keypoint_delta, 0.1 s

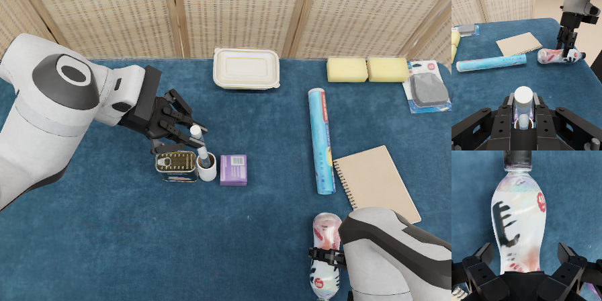R 245 810 55, -33 92 20, -92 -36 14, 85. L -51 615 269, 78 62 -12, -16 2 -99, 21. Camera 862, 1 93 36, 100 -1 0

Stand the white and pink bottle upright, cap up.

R500517506509503493499504495 L503543503503499518496500477
